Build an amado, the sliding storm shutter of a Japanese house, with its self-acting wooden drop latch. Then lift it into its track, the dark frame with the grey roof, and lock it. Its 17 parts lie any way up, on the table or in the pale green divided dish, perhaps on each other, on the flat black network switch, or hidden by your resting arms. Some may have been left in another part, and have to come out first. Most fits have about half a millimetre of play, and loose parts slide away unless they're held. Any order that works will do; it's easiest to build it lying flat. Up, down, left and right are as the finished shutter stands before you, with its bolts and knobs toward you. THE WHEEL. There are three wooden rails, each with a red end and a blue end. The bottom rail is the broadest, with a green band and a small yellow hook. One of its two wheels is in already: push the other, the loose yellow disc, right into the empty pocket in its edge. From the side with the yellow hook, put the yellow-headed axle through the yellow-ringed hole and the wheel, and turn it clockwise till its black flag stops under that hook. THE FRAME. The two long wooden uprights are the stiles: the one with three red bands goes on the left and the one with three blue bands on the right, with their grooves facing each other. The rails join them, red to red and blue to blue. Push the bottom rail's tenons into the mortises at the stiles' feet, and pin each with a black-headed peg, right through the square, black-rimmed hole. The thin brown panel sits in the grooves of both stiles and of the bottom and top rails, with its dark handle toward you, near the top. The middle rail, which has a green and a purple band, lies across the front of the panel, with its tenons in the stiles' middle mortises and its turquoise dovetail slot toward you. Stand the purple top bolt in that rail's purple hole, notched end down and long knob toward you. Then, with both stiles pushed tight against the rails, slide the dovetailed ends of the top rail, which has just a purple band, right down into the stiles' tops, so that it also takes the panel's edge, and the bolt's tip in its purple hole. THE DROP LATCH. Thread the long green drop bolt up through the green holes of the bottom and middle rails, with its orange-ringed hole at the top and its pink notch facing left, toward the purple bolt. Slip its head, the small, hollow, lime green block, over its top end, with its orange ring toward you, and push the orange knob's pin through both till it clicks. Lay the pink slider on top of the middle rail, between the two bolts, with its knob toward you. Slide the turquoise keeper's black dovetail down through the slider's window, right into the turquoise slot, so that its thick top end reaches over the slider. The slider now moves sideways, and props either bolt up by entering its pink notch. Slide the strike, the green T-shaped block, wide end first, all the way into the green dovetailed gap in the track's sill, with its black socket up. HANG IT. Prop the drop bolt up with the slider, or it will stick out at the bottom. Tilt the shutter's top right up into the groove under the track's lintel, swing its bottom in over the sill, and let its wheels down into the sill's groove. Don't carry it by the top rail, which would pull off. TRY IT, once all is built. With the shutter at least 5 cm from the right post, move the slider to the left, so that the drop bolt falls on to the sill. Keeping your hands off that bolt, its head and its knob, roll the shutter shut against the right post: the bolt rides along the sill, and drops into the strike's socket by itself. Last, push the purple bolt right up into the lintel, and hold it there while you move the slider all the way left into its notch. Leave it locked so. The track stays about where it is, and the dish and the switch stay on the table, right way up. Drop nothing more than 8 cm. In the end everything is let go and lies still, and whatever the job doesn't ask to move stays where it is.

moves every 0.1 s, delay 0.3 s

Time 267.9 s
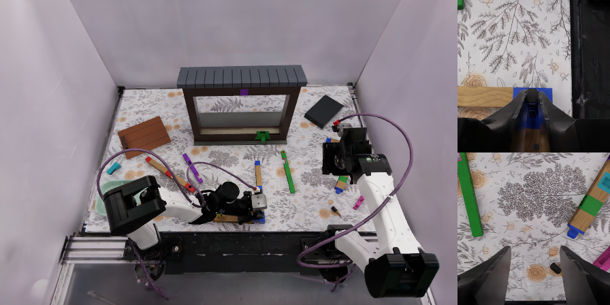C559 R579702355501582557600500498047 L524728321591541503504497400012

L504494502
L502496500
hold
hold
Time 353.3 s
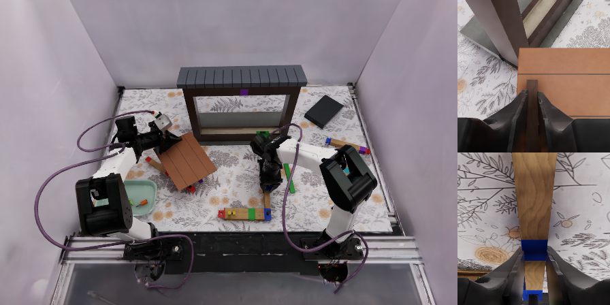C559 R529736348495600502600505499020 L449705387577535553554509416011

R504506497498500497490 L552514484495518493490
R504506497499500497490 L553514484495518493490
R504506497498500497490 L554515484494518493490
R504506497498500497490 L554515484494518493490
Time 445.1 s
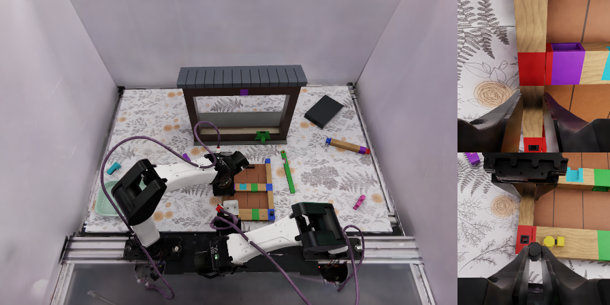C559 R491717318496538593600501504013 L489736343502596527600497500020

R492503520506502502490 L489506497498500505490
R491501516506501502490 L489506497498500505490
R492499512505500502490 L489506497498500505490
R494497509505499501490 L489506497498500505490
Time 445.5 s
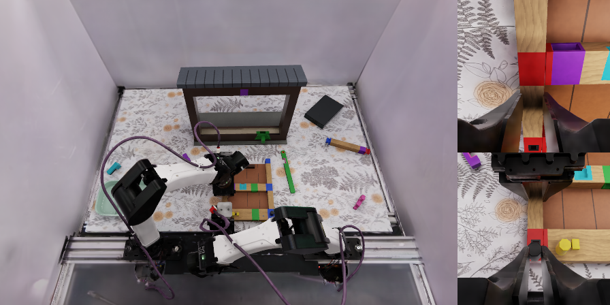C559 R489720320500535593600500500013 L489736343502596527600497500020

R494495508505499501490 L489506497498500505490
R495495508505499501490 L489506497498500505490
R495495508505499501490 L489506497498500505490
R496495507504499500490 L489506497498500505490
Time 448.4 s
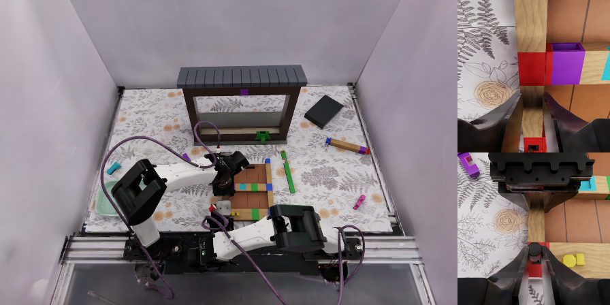C559 R489722324500530595600499501013 L489736343502596527600497500020

R499487499502498503490 L488506497498500505490
R498487499502498503490 L488506497498500505490
R499487500502498503490 L488506496498501505490
R499487500502499503490 L488506496498501505490
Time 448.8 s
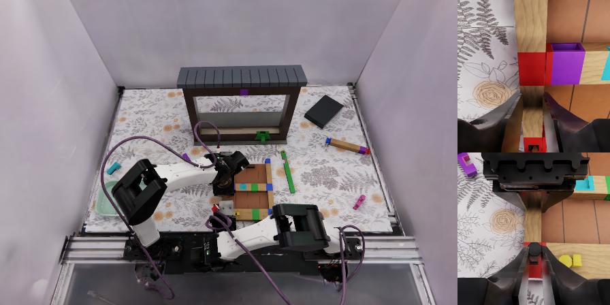C559 R490722324498530595600500502013 L489736343502596527600497501020

R499486500502499503490 L488506497498500505490
R499486499502499503490 L488506497498500505490
R499488499502499503490 L488506497498501505490
R500492499 L488506497498501505490
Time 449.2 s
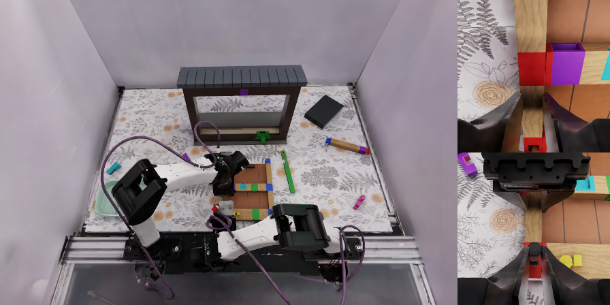C559 R490722324498530595600500502013 L489736343502596527600497501020

R500498499 L488506497498500505490
R501502499 L488506497498500505490
R501503499 L488506496498501505490
R501503500 L488506497498500505490
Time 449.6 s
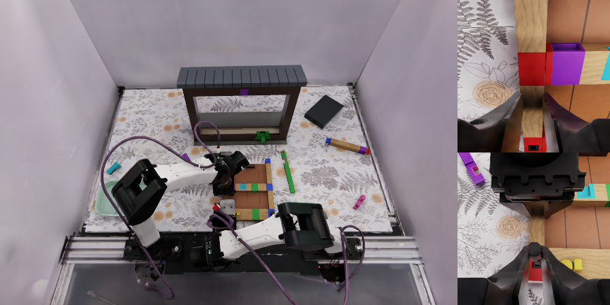C559 R489719324496528596600503503013 L489736343502596527600497501020

R501503500 L488506496498500505490
R500503500 L488506497498501505490
R500503500 L488506497498500505490
R500502500 L488506497498500505490
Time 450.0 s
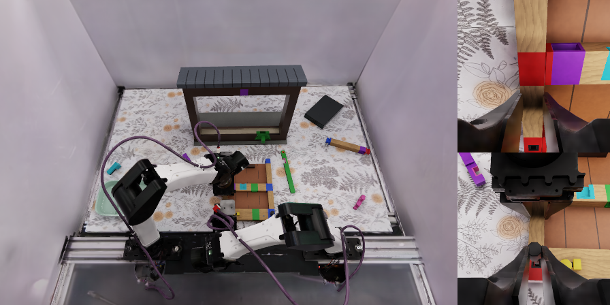C559 R489719324496528596600503503013 L489736343502596527600497501020

R500502500 L488506497498500505490
R500502500 L488506497498501505490
R500502500 L488506497498501505490
R500502500 L488506497498501505490
R500502500 L488506497498500505490
R500502500 L488506496498500505490
R500502500 L488506497498500505490
R500502500 L488506497498501505490
R500502499501500499490 L488506496498501505490
R500503498503500500490 L488506497498500505490
R500503497505500500490 L488506496498501505490
R499503496507500500490 L488506496498501505490
R498499498506500500490 L488506496498501505490
R496495499504500502490 L488506497498500505490
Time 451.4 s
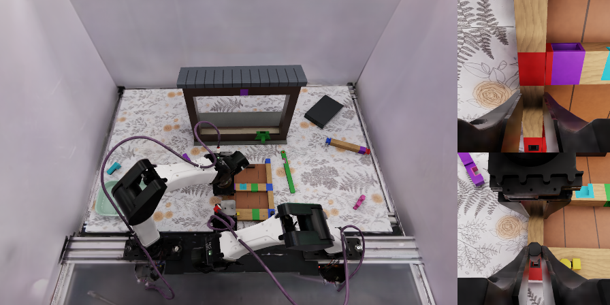C559 R490719324496527596600504503013 L489736343502596527600497501020

R496492501502500502490 L488506497498500505490
R496492500 L488506497498501505490
R496493500 L488506497498501505490
R496494500 L488506496498501505490
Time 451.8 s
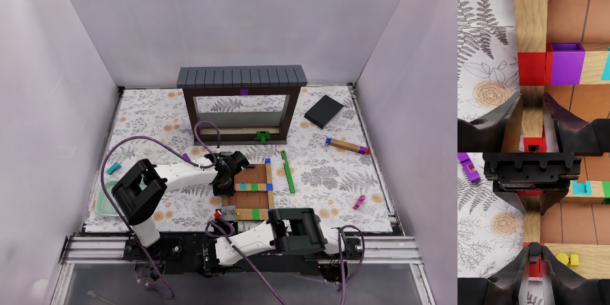C559 R491721323496523597600502503013 L489736343502596527600497501020

R498496500 L488506496498501505490
L488506497498500505490
L488506497498501505490
L488506497498501505490
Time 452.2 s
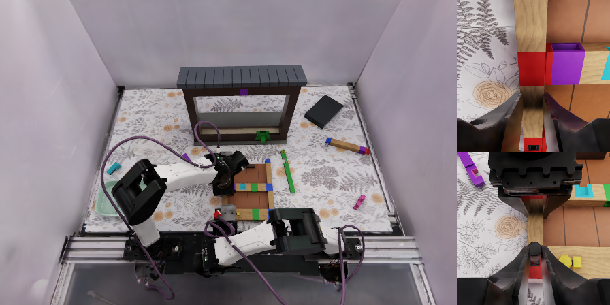C559 R490720323496522597600503503013 L489736343502596527600497501020

L488506497498501505490
R500501500 L488506496498500505490
R500503500 L488506496498500505490
R500503500 L488506497498501505490
R499502500 L488506497498500505490
R499502500 L488506496498501505490
R499502500 L488506497498501505490
R500503500 L488506496498501505490
R500502500 L488506497498500505490
R500502500 L488506497498500505490
R500502500 L488506496498501505490
R501502500 L488506497498501505490
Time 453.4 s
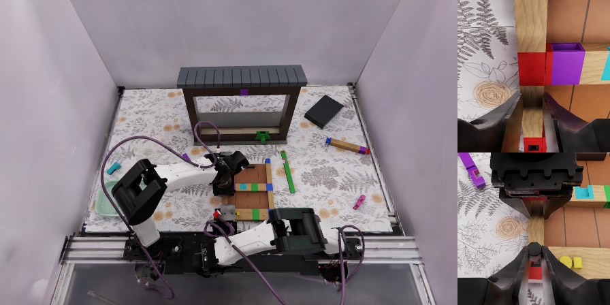C559 R489720323496522597600504503013 L489736343502596527600497501020

R501502500 L488506497498501505490
R501502500 L488506496498501505490
R501502500 L488506496498500505490
R501502500 L488506497498500505490
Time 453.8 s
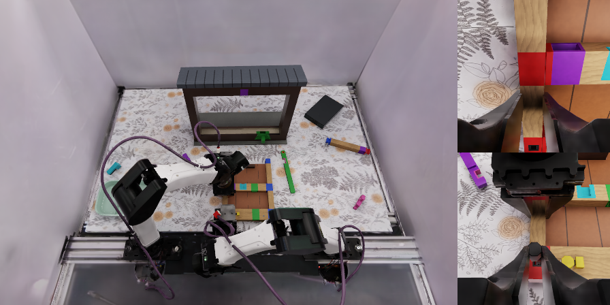C559 R489720323496522597600504503013 L489736343502596527600497501020

R501502500 L488506497498500505490
L488506496498501505490
L488506496498501505490
L488506496498501505490
L488506497498500505490
L488506497498500505490
L488506496498501505490
L488506496498501505490
R501500500 L488506496498501505490
R502499501 L488506497498500505490
L488506497498500505490
L488506497498500505490
L488506496498501505490
L488506497498500505490
L488506497498500505490
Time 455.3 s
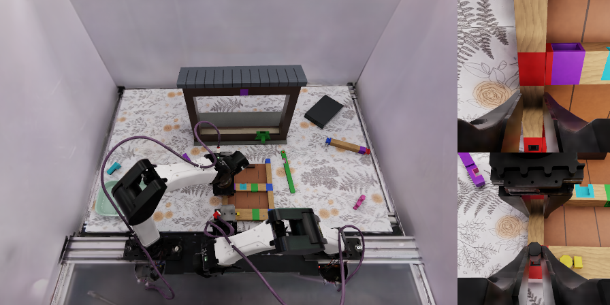C559 R490720323496522597600503504013 L489736343502596527600497501020

R500498500 L488506496498501505490
R500498500 L488506497498501505490
R499498500 L488506497498500505490
R499498500 L488506497498500505490
R499498500 L488506496498500505490
R499498500 L488506496498501505490
R499498500 L488506497498501505490
R499498500 L488506497498500505490
R499498500 L488506497498500505490
R499498500 L488506497498501505490
R499498499 L488506496498501505490
L488506496498500505490
L488506497498500505490
L488506497498500505490
L488506497498501505490
L488506497498501505490
L488506497498500505490
L488506497498501505490
L488506496498501505490
R500500500 L488506496498501505490
R500501500501500501490 L488506496498501505490
L488506497498500505490
L488506497498500505490
L488506497498500505490
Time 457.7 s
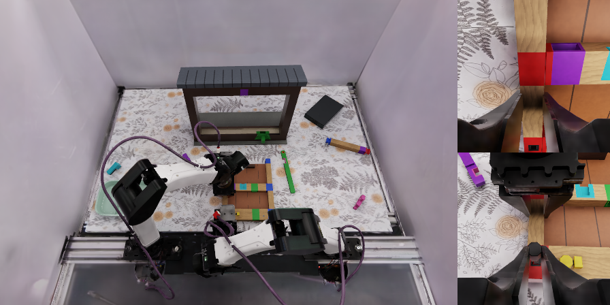C559 R489720323496522597600503504013 L489736343502596527600497501020

L488506496498501505490
L488506496498501505490
L488506496498500505490
L488506497498500505490
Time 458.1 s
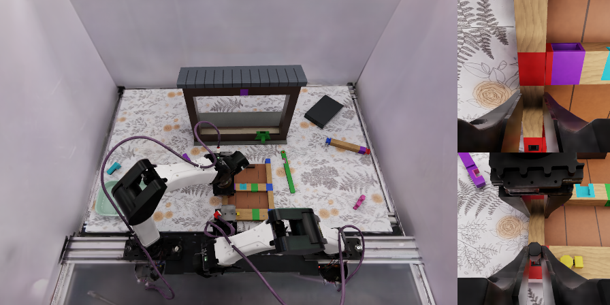C559 R489720323496522597600504503013 L489736343502596527600497501020

L488506497498500505490
L488506496498501505490
L488506497498501505490
L488506497498500505490
R500502500 L488506497498500505490
R500502500 L488506497498501505490
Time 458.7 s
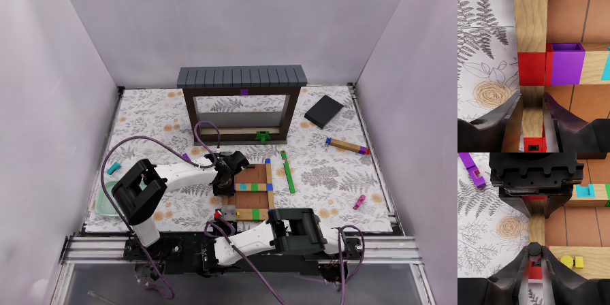C559 R489720323496522598600505503013 L489736343502596527600497501020

R500502500 L488506496498501505490
R500502500 L488506496498501505490
R500502500 L488506496498500505490
R500502500 L488506496498501505490
R500502500 L488506497498500505490
R500502500 L488506497498500505490
R500502500 L488506496498500505490
R500502500 L488506496498501505490
L488506497498501505490
L488506497498500505490
L488506497498500505490
L488506496498500505490
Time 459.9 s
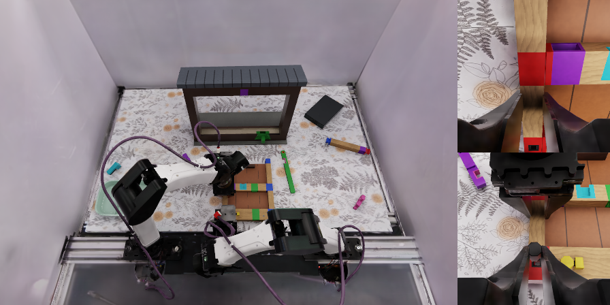C559 R489720323496521598600504503013 L489736343502596527600497501020

R500502500 L488506496498501505490
R500503499 L488506497498500505490
R500503499 L488506496498500505490
R500503499 L488506497498500505490
L488506497498501505490
L488506497498501505490
L488506496498501505490
L488506496498501505490
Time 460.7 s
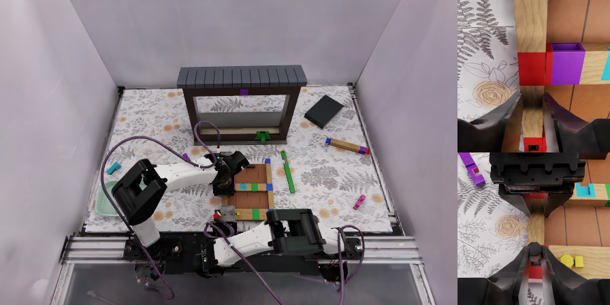C559 R489721323496521598600504504013 L489736343502596527600497501020

L488506497498500505490
L488506497498500505490
R501501501 L488506496498501505490
R502502501 L488506497498500505490
R502502501 L488506497498500505490
L488506497498501505490
L488506497498500505490
L488506496498501505490
L488506497498501505490
L488506497498500505490
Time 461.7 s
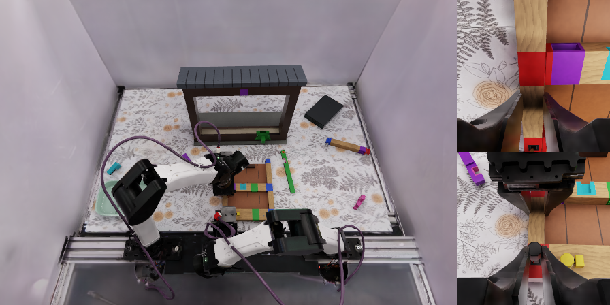C559 R489722323495521598600504504013 L489736343502596527600497501020

L488506497498500505490
L488506496498500505490
L488506496498501505490
L488506497498501505490
L488506497498500505490
L488506496498500505490
R500500500 L488506496498501505490
R500501500 L488506497498501505490
L488506497498500505490
L488506497498500505490
L488506496498501505490
L488506497498501505490
L488506496498500505490
L488506497498500505490
L488506496498501505490
L488506497498500505490
R500504501 L488506497498501505490
R500507500 L488506497498501505490
R500507500499500500490 L488506496498501505490
R500506500 L488506496498500505490
R500505500 L488506497498500505490
R500504500 L488506497498501505490
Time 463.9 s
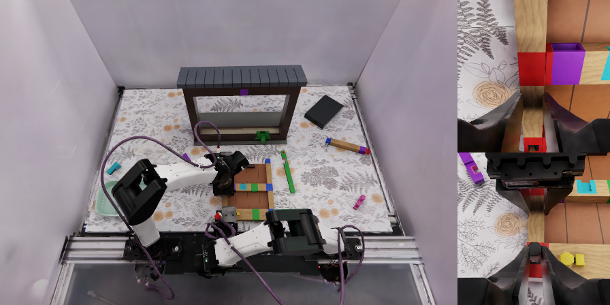C559 R490723323495521598600505504013 L489736343502596527600497501020

R499503499 L488506496498501505490
R499503499 L488506496498500505490
R499502499 L488506497498500505490
R499502500 L488506497498500505490
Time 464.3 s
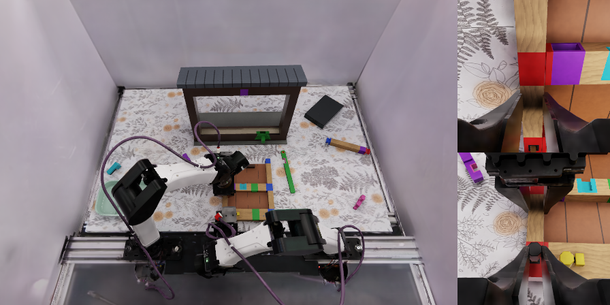C559 R490723323495521598600504504013 L489736343502596527600497501020

R499502500 L488506496498501505490
R499502499 L488506497498501505490
R499502499 L488506497498500505490
R499502499 L488506497498500505490
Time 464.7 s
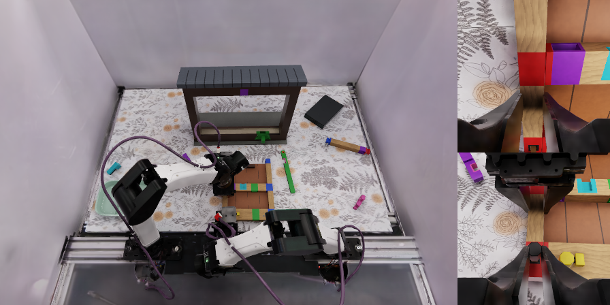C559 R490723323495521598600504504013 L489736343502596527600497501020

R500502499 L488506497498501505490
R500502499 L488506496498501505490
R500502499 L488506496498500505490
R500502500 L488506497498500505490
L488506497498500505490
L488506497498501505490
R500502499 L488506497498501505490
R499502499 L488506496498501505490
L488506496498501505490
L488506496498501505490
L488506497498500505490
L488506496498500505490
R500502500 L488506497498500505490
R500503501500501500490 L488506497498500505490
R499502501 L488506496498501505490
L488506497498501505490
L488506497498500505490
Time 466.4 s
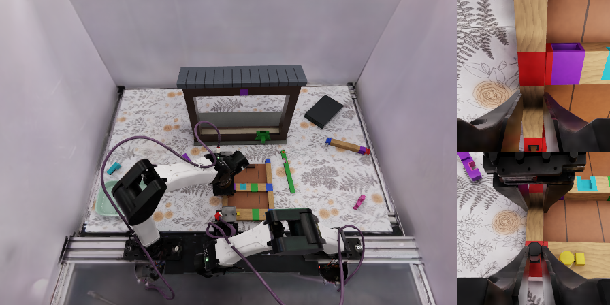C559 R490724323496523597600504503013 L489736343502596527600497501020

L488506497498500505490
L488506496498501505490
L488506496498501505490
L488506496498501505490
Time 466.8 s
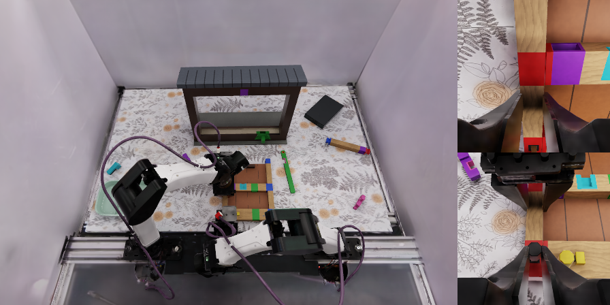C559 R490724323496523597600505503013 L489736343502596527600497501020

L488506497498500505490
L488506497498501505490
L489506496498501505490
L489506496498501505490
L488506497498500505490
L488506497498500505490
R499503501 L488506496498501505490
R499503501 L488506496498501505490
R499504501 L489506497498501505490
R499504501 L488506496498500505490
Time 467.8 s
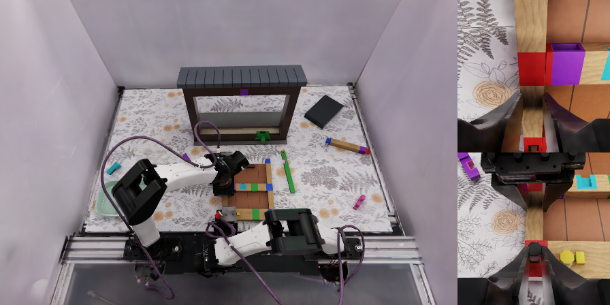C559 R490724323496523597600505503012 L489736343502596527600497501020

R499504501 L488506496498500505490
R499505501 L488506497498501505490
R499505501 L488506497498501505490
R499505501 L488506496498500505490
R499505501 L488506497498500505490
R500505500 L488506496498501505490
R500505500 L489506497498501505490
R500505500 L488506497498500505490
R500500500500500500490 L488506496498501505490
L488506496498501505490
L488506497498501505490
L488506496498501505490
L488506496498500505490
L488506496498501505490
L488506496498501505490
L488506496498500505490
L488506497498500505490
L488506497498501505490
L488506496498501505490
L488506496498501505490
L488506496498501505490
L488506497498500505490
L488506496498501505490
L488506496498501505490
L488506497498501505490
L488506497498500505490
L488506496498500505490
L488506496498501505490
L488506496498501505490
L488506496498501505490
L488506497498500505490
L488506497498500505490
R500499500 L488506496498501505490
R500498499 L489506497498501505490
R500498499501499500514 L488506496498501505490
R499499499501499500510 L488506497498500505490
R499499500501500500510 L488506496498500505490
R502496501 L488506496498501505490
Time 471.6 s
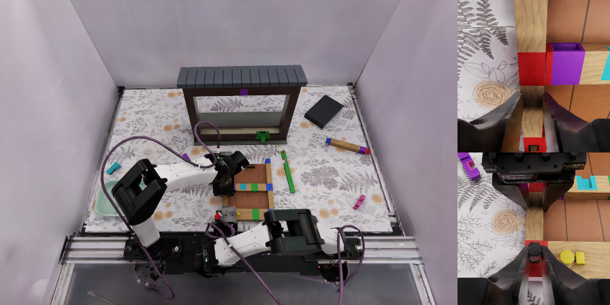C559 R490724323496522597600504503013 L489736343502596527600497501020

R503493502502499497500 L488506497498501505490
R503490502503499496500 L488506497498500505490
R502490502503498497500 L488506496498500505490
R502490502502499497500 L488506496498501505490
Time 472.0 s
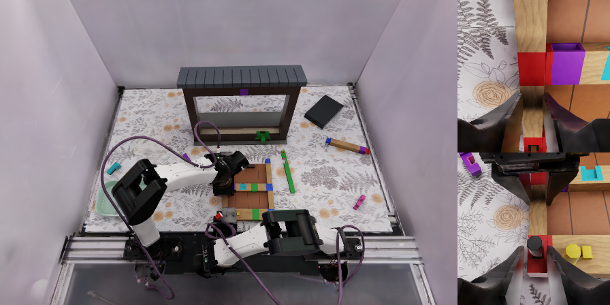C559 R489727323496524597600508502023 L489736343502596527600497501020

R500491501 L488506497498501505490
R500491501 L488506497498500505490
R499492501 L488506496498500505490
R498493501 L488506496498501505490
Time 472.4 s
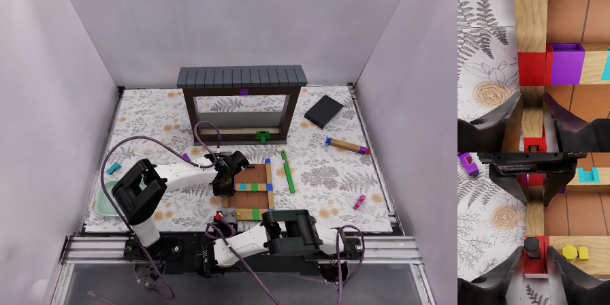C559 R490727323497523597600505502023 L489736343502596527600497501020

R497494501 L488506497498501505490
R497494500 L488506497498500505490
R498496500 L488506497498500505490
R498498500 L488506496498501505490
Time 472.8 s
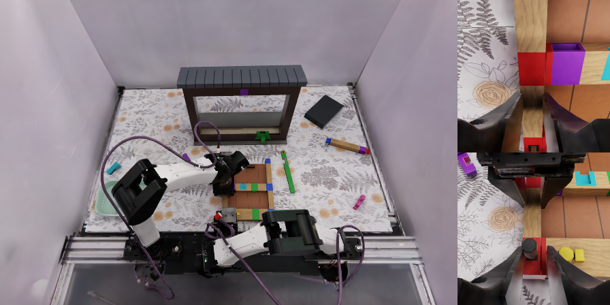C559 R490726323497523597600503502023 L489736343502596527600497501020

L488506496498501505490
L488506496498501505490
L488506496498500505490
R500495500 L488506497498500505490
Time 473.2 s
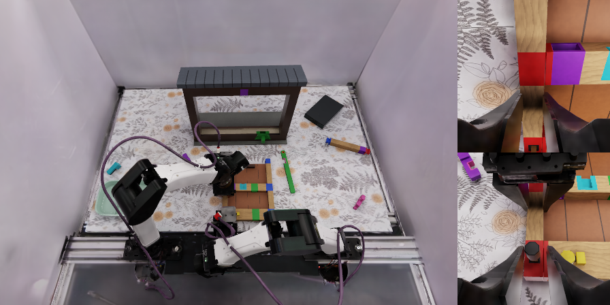C559 R490724323496522597600504503023 L489736343502596527600497501020

R500489500 L488506497498500505490
R500488501 L488506497498500505490
R500489502 L488506496498501505490
R501494502500500498492 L488506496498501505490
R502498502501500497492 L488506497498500505490
R501500502501500498489 L488506497498500505490
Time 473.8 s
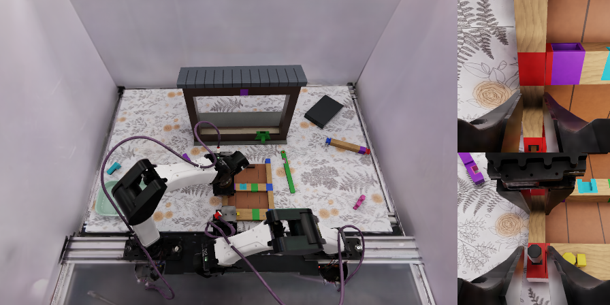C559 R489722323496522597600506503023 L489736343502596527600497501020

R501501503500500498495 L488506496498501505490
R501502503500500498494 L488506496498501505490
R500502503 L488506496498501505490
R500502504 L488506497498500505490
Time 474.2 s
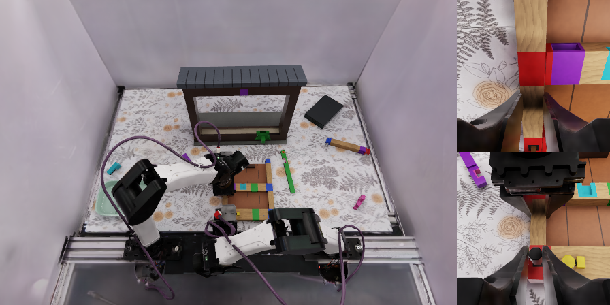C559 R489721323495522597600505503013 L489736343502596527600497501020

R500502505 L488506497498500505490
R501502505 L489506497498500505490
R502503504 L488506496498501505490
R502504504 L488506497498501505490
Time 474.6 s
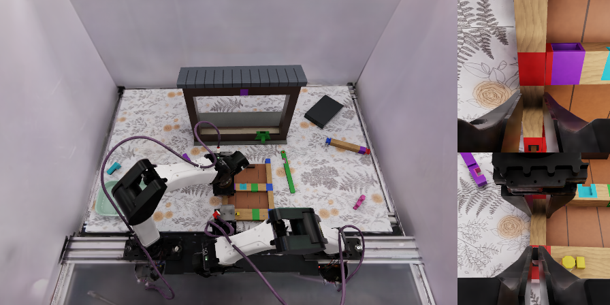C559 R489721323495522597600504504008 L489736343502596527600497501020

R503504503 L488506497498501505490
R503504503 L488506496498500505490
R504504503 L488506496498501505490
R503503502 L488506496498501505490
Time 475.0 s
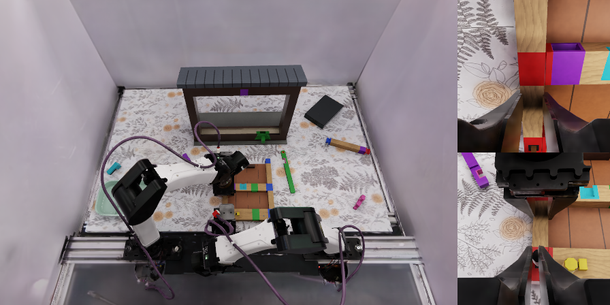C559 R488720324495522597600505504008 L489736343502596527600497501020

R502502501 L488506497498500505490
L489506497498501505490
L488506497498501505490
L488506497498500505490
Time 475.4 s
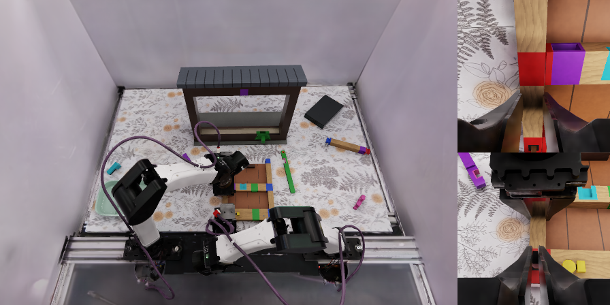C559 R489721324495522597600504504008 L489736343502596527600497501020

R501503501 L488506496498500505490
R501504501 L488506496498501505490
R501506502 L488506497498501505490
R501508502 L488506497498500505490
R501510501 L488506497498501505490
R500512500 L488506496498501505490
R501514498497502500500 L489506497498500505490
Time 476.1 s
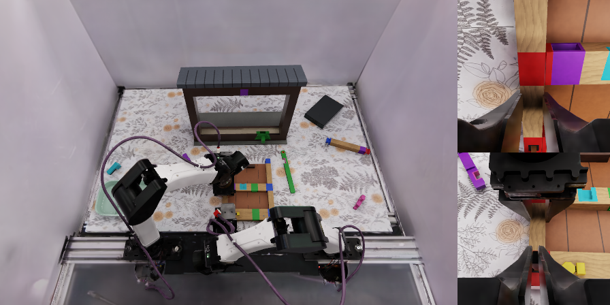C559 R489721325495520598600504504007 L489736343502596527600497501020

R502517497495503499500 L488506496498500505490
R503519496494503499500 L488506497498501505490
R504522495493503498500 L488506497498501505490
R505525494492504497500 L488506497498500505490
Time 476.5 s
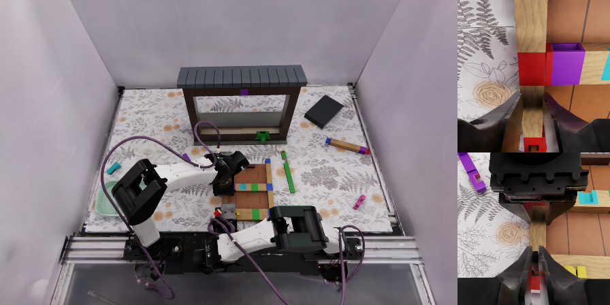C559 R489721326495519598600505505007 L489736343502596527600497501020

R506528493491504497500 L488506497498500505490
R507530493490504496500 L488506496498501505490
R507533492489504496500 L489506497498501505490
R508536491488505495500 L488506496498501505490
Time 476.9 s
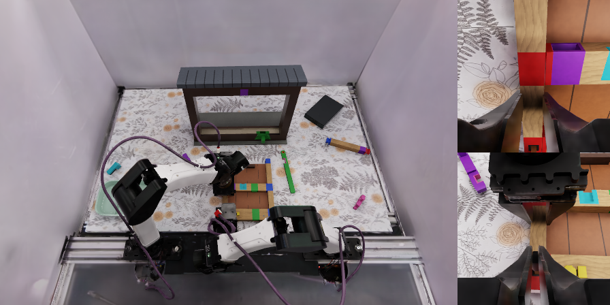C559 R489721326495519598600505504007 L489736343502596527600497501020

R509539490487505495500 L488506497498500505490
R510541490486505495500 L488506497498500505490
R511543489485506494500 L488506497498500505490
R510543489485506495500 L488506496498501505490
R511546488484506494500 L488506496498501505490
R512548487483507494500 L488506497498500505490
R512548487483506494500 L488506496498500505490
R513551487482507494500 L488506496498501505490
R514554486481507493500 L488506496498501505490
R514554486481507493500 L488506497498500505490
R514554486481507493500 L488506497498500505490
R514554486481507494500 L488506497498501505490
R514554486481507493500 L488506496498501505490
R514554486481507493500 L488506496498501505490
R514553486481507493500 L488506496498500505490
R514553486481507493500 L488506497498500505490
R514554486481507493500 L488506496498501505490
R514554486481507493500 L488506497498501505490
R514553486481507494500 L488506497498500505490
R513549487482507494500 L488506496498501505490
R512544487482507494500 L488506496498501505490
R510540488483506494500 L488506497498500505490
R509535489483506494500 L488506497498500505490
R508531490484506494500 L488506496498501505490
R506527490484506494500 L488506496498501505490
R505522491485505495500 L488506497498500505490
R504518492487504495500 L488506497498500505490
R503513492488503496500 L488506496498500505490
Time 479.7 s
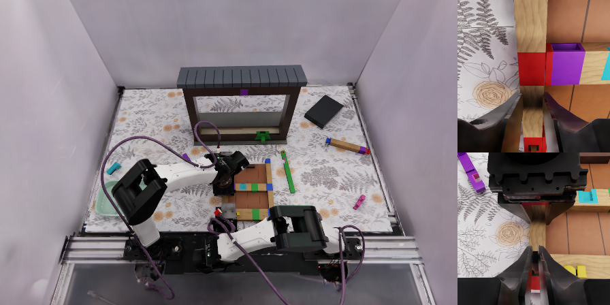C559 R489721326495520598600505504007 L489736343502596527600497501020

R502509493489503496500 L488506496498501505490
R502509493490503497500 L488506497498500505490
R502510493490503497500 L488506497498500505490
R502510493491503497500 L488506496498500505490
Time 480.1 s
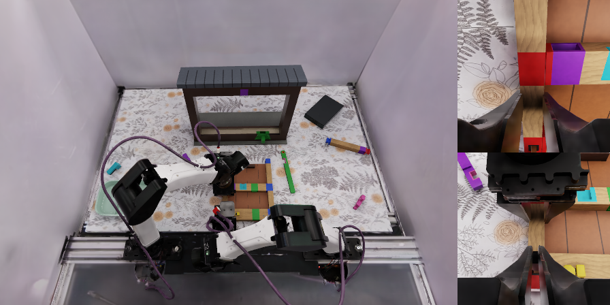C559 R489721326497524597600503502007 L489736343502596527600497501020

R502510493492502498500 L488506496498501505490
R502510493492502498500 L488506496498501505490
R502510493493502498500 L488506497498500505490
R502510494493502498500 L488506497498500505490
